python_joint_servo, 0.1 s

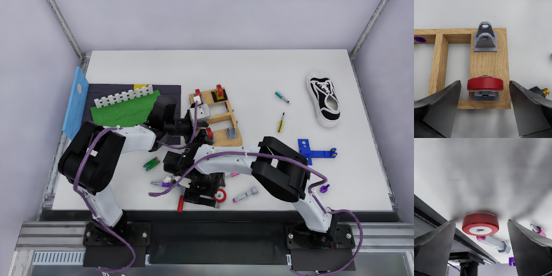R joints 68 124 88 -63 1 -6, 128 -1 12, -4 -14 -99, 97 -26 0, 71. L joints -26 100 45 25 45 23, 322 31 78, 23 -90 -38, -97 -25 0, 66. Camera -181 12 955, 48 2 -88, 1 -100 -2
right.servo_j([1.194, 2.158, 1.542, -1.104, 0.018, -0.113])
right.gripper.move(0.071)
left.servo_j([-0.461, 1.752, 0.780, 0.436, 0.783, 0.398])
left.gripper.move(0.066)

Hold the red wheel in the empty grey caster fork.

right.gripper.move(0.072)
left.servo_j([-0.460, 1.754, 0.780, 0.438, 0.783, 0.397])
